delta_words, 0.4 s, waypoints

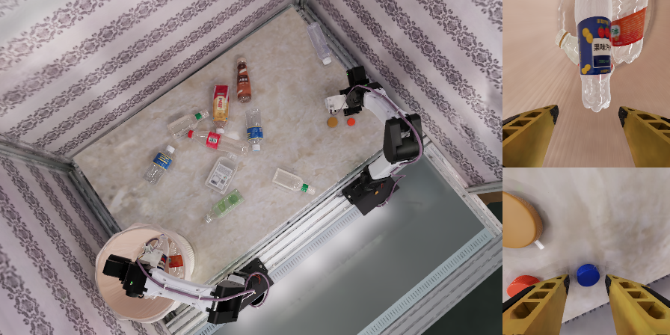R 377 1347 471, -4 98 18, -22 -18 96, 46. L -340 1184 -185, -20 94 -27, 96 13 -23, 78. Camera 1368, 0 99 16, 100 0 0

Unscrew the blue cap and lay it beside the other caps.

R left 1 up 41 away 3 tipaway 0 open 1 L right 5 up 80 away 21 tipaway 10 cw 3 tipleft 14
